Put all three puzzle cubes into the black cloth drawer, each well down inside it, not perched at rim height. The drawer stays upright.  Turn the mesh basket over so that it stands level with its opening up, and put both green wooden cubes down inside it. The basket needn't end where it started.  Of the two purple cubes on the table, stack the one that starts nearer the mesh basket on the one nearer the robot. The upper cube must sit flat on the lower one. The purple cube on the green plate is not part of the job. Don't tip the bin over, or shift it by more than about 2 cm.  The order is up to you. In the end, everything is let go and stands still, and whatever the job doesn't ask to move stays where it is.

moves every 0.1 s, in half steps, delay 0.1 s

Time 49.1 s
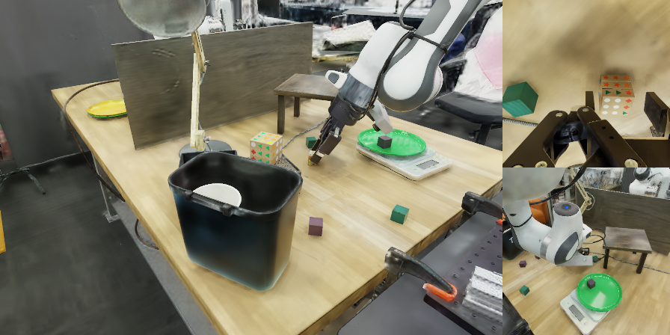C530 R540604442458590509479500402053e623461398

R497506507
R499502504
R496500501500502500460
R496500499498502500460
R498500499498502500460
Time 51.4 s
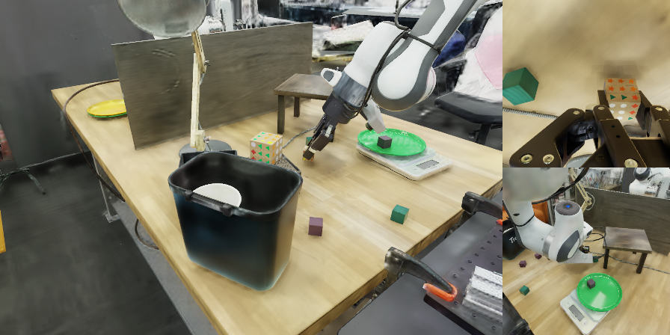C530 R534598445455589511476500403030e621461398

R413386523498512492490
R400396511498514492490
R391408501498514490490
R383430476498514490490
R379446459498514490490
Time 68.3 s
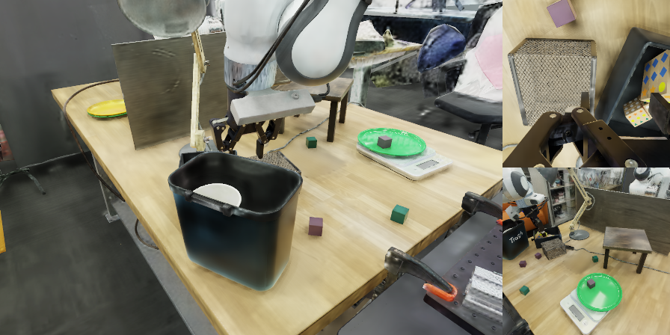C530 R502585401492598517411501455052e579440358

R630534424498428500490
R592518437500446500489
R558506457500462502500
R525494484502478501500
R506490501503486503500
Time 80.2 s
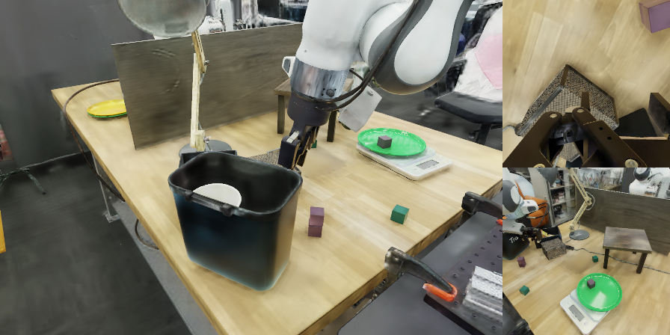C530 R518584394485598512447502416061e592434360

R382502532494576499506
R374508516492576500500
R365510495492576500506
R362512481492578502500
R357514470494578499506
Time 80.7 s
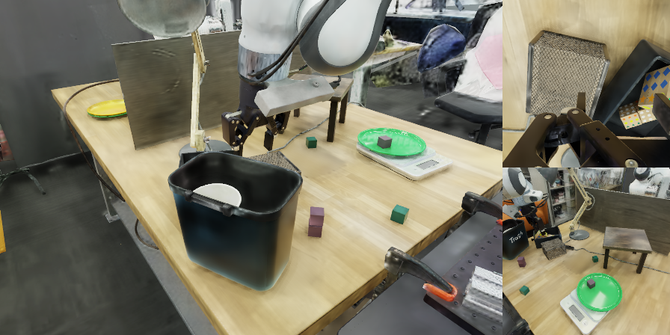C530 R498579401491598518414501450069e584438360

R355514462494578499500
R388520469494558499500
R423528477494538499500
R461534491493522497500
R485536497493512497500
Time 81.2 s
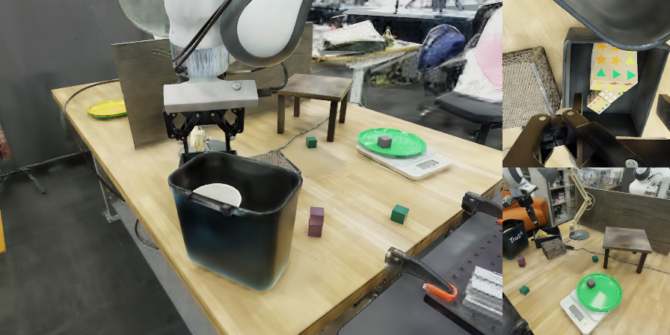C530 R478576396496598520401499485074e573443359

R493532496493506497500
R496530491493504497500
R495526487493502497500
R494526485493502497500
R495524487
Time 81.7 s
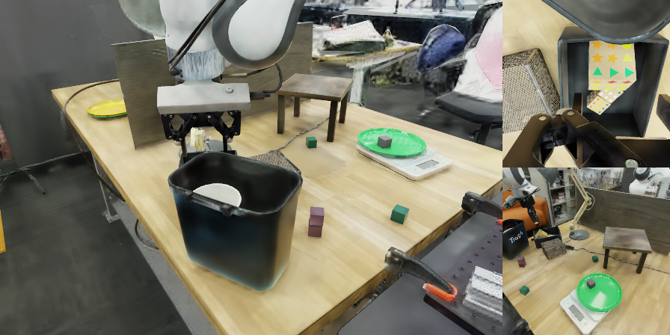C530 R477577397497598519401499489074e571445360

R496518491
R497508497
hold
R501496504
R503496503
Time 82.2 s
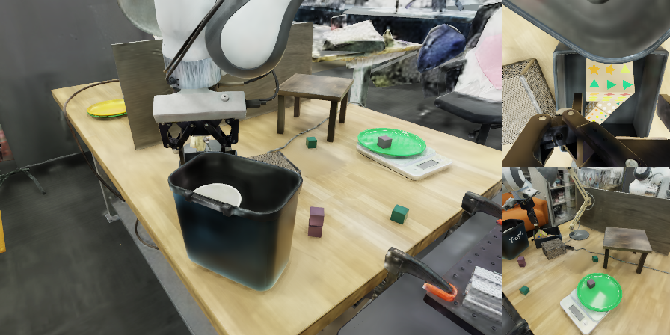C530 R476580395498599517401500489074e569447360

R502496501
R504496499
R504496499
R504498499
R504498499
R504498499
R504498499
R504510501496500499500
R507524503494500499500
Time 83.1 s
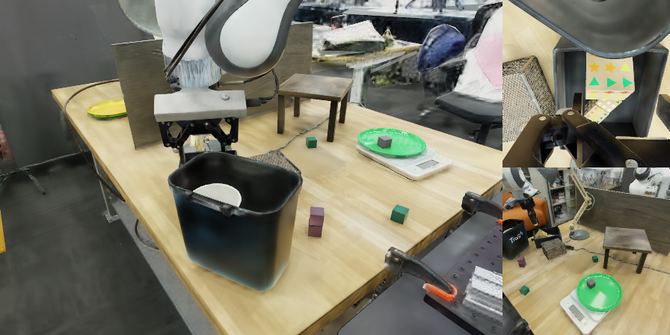C530 R476580396498599517401500489074e569447360

R508542506487500499500
R508558506485500497500
R503568505481500498500
R493570504480500501500
R484558504482500502500
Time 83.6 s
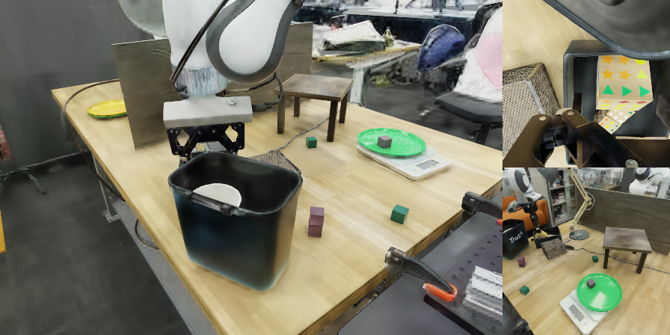C530 R480586396501599510401502489074e568449363

R480548503484500504500
R482536502490500502500
R485528499493500504500
R487520499
R489516498
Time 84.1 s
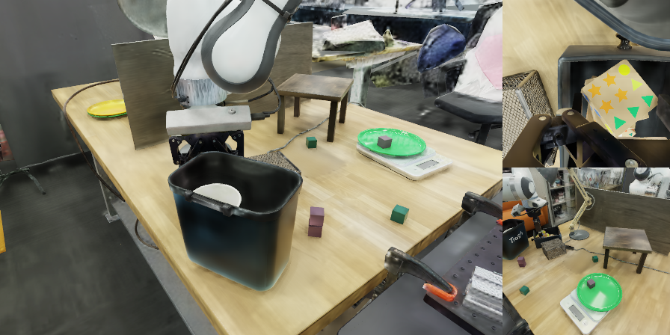C530 R479592397501600504401502488074e567453367

R490514500497500503460
R490514500497500503460
R490514500497502503460
R500522500496502501460
R500520500498500500460
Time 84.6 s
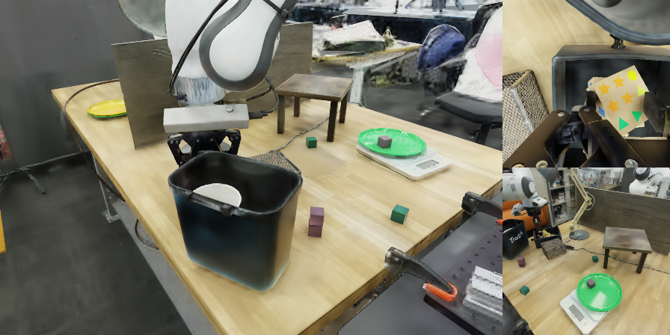C530 R478592397500600503401500489046e567454368

R498512500498500500460
R497506503500500502468
R495498505500500502478
R493494506502500501487
R495492503
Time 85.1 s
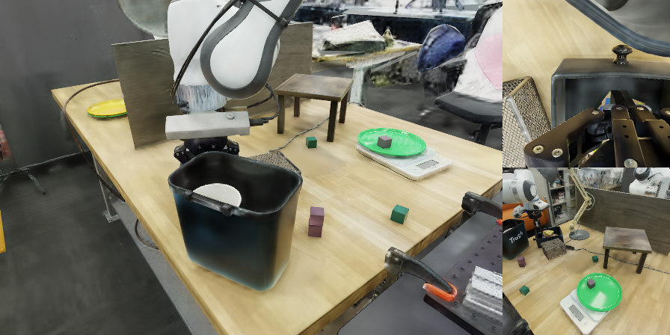C530 R478595397500600502401501489000e566456369

R497494503
R498496500
hold
hold
hold
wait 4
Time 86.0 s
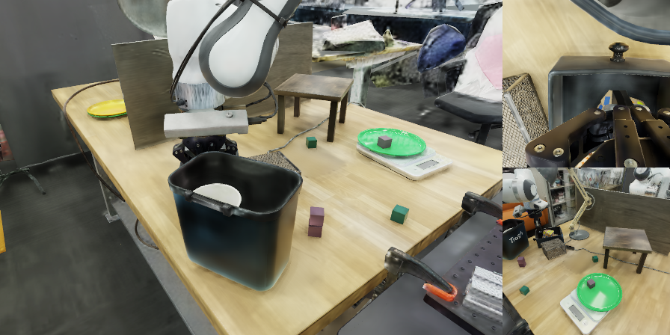C530 R477594397500600502401500489000e566456369

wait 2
R504498501
R504498501
R504498501
R504498501
R504498501
R504498501
R504500499
R504500499
R504500499
R504500499
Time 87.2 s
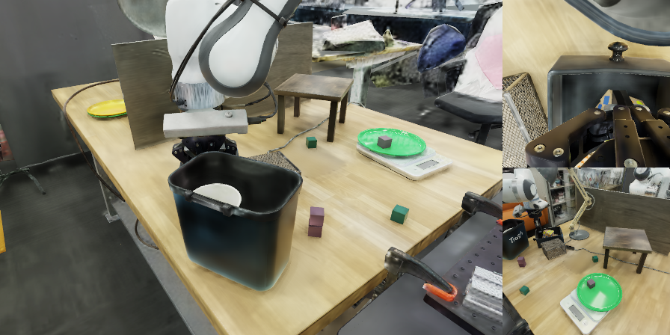C530 R477594397500600503401500489000e566455369

R503488497
R505476495
R522444487498498500514
R540416478498496500500
R588426473495492503514
R631446473491486506500
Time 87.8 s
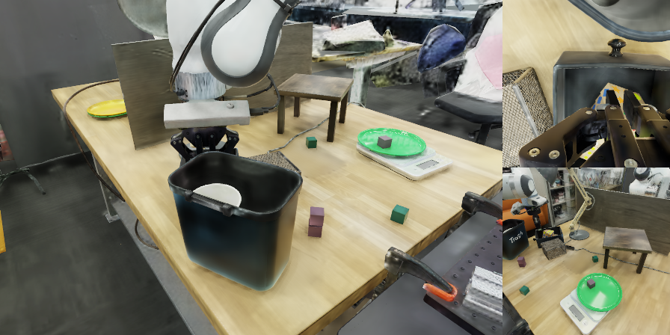C530 R478588397499600504401499488013e569451367

R661472501488482509516
R667488528489480513514
R642498569489478515524
R611500597489478515515
R559512618490478517527
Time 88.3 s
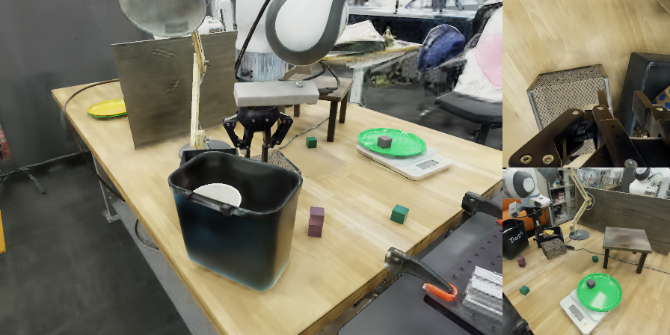C530 R505583403495600500402495480035e585440366

R512526629488478517519
R465544632488478517523
R429560632484478518514e482602622
R427558598485482516514
R438548566486486511505
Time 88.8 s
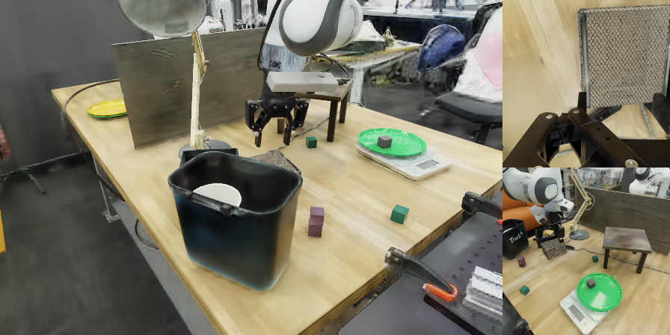C530 R511587426489599497406489469069e590445377

R455534535488492509500
R469518518489494507500
R478508511491496504500
R481502507493496504500
R483502506493496504500
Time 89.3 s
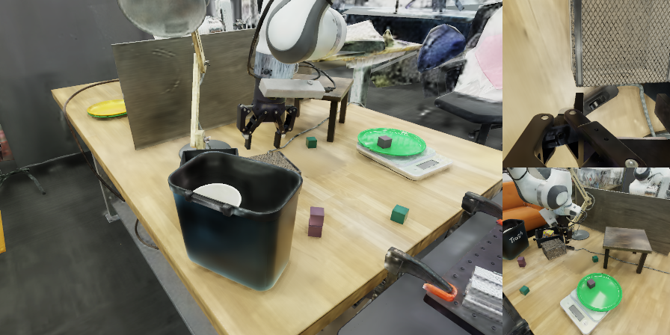C530 R506592432487599494407485466071e588452384

R482502504493496504500
R484504504493496504500
R488504503495498503500
R494504501
hold
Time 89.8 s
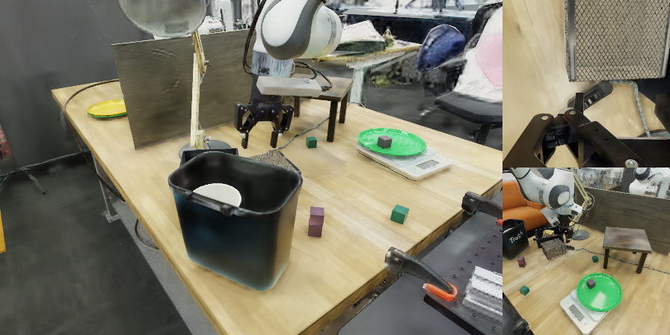C530 R504592432486599491408483465071e587453385

hold
hold
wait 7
R504518499
R504540499
R503556497
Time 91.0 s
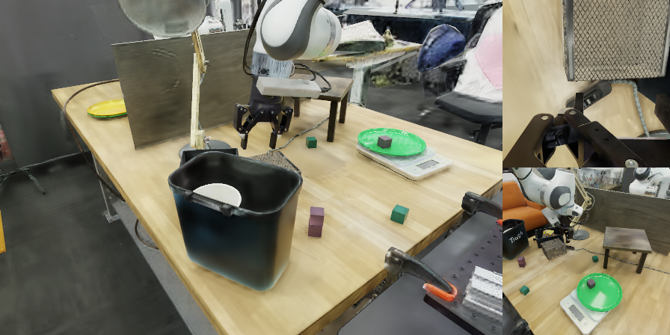C530 R504592432485598490408482465071e588455386

R503570497
R501558487504494501500
R499542478506488501500
R498524464507474503500
R501514451507464503500
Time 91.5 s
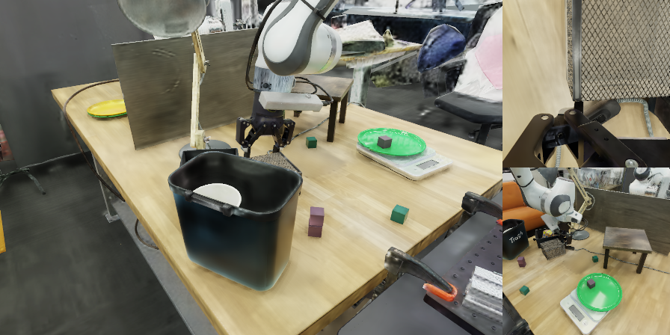C530 R505600429486598487409482464071e587458389

R503508444507460503500
R508506440507458503500
R513502452507466503500
R514498466507474503500
R507486488507484503500
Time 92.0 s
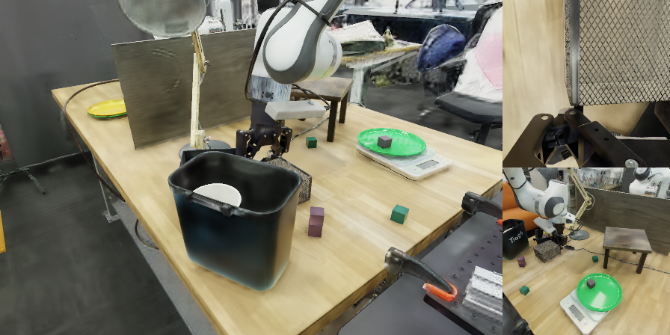C530 R505602418490598484419482444071e586457388

R499476506507490504500
R497442513509494502500
R499410513508494500500
R515412484516496488506
R531424458524496478506
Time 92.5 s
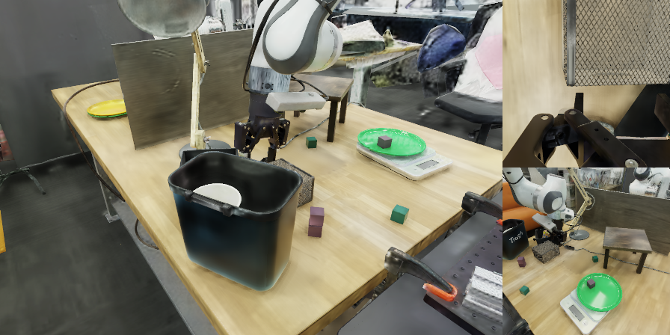C530 R504595420489598486422482440072e587454385

R534452453522498480500
R538474446525500476505
R542486453525500476505
R542494459525502477500
R533494474521502483500
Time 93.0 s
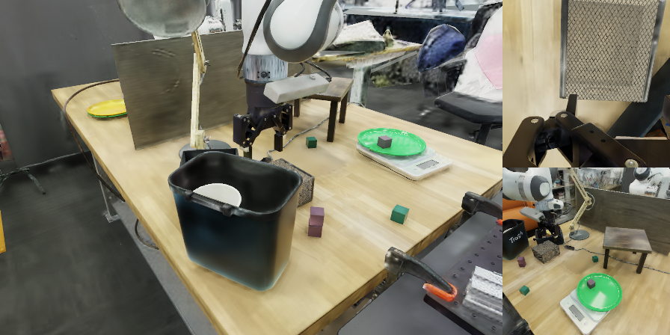C530 R507588411501600496422498437083e586445374

R528492479519502485505
R527492483518502488505
R525492486518502488500
R523494484518502490500
R519492485516502490500
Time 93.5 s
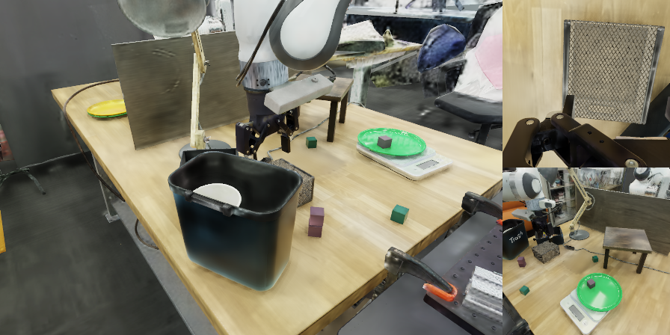C530 R511588406509600503422509438088e583442369

R517492486516502490500
R517492486514502490500
R516494488515500492500
R513494493511500495500
R510494500510500498500
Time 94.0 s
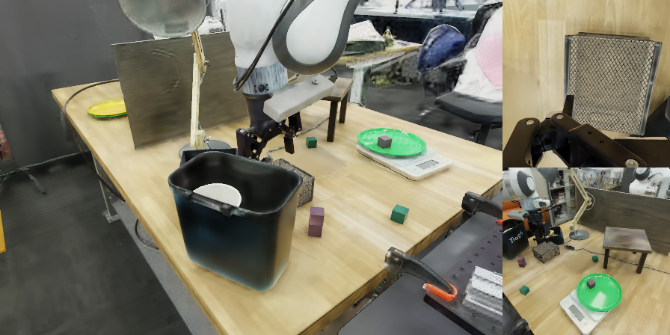C530 R512587403515599508423517438088e582441366

R509494502508500498500
R509496504508500500500
R507496503508500500500
R504496501506500501500
hold
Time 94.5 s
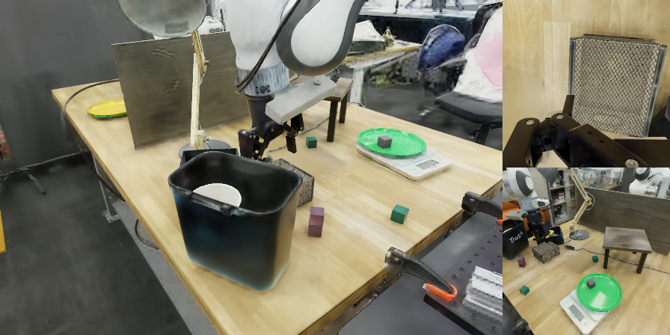C530 R514587403516598511423520439088e582441364

hold
hold
R498504500
R496504501
R496504501
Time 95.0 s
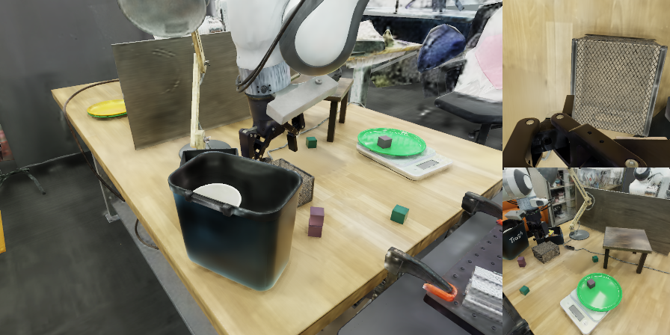C530 R514586403516598512423520439088e582440363

R496504499
R498502499
hold
hold
R495524497500504500500
R493544496500510500500
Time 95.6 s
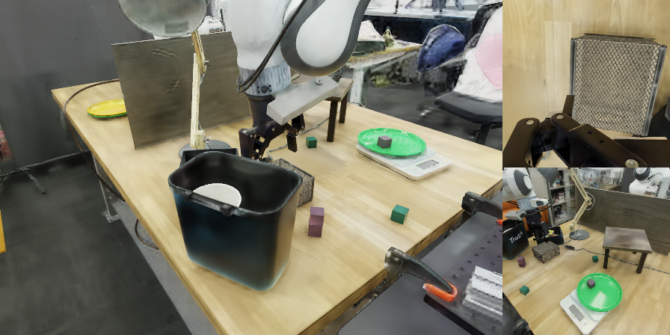C530 R514586403515598512423520439088e582440363

R493542496498508499500
R493552496498506499500
R490550502
R487548507
R485538508
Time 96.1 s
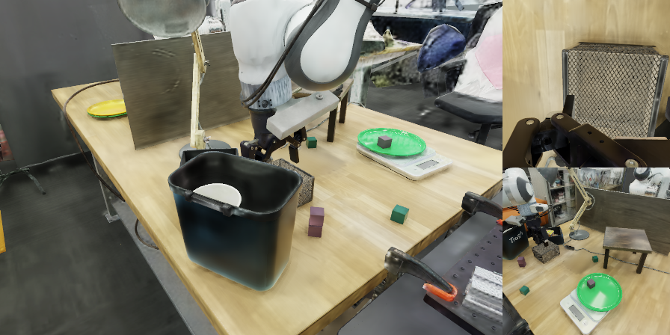C530 R515593401516598512421520442088e580443366

R491528513498502500500
R495518515
R501512520499502502500
R502514518
R506516515
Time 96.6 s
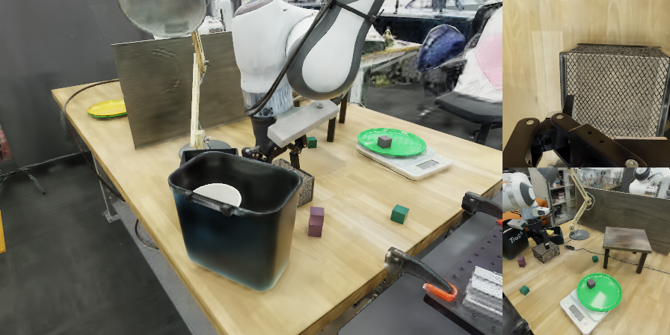C530 R515596402516598511420519443088e578445368

R504518509497500503500
R506518507
R509516504496500499500
R507514504
R505510503
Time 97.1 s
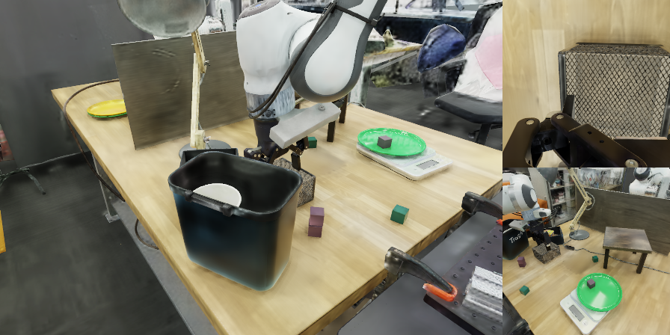C530 R516598403515598510420518443088e578445369

R505510503
R505510503
R505510503
R505510503
R505510503
R505510503
R503510503
R502510501
R502510501
R502510501
R502510500
R502510500
R504508501496500501500
R505504503495500503500
R507504503493500506500
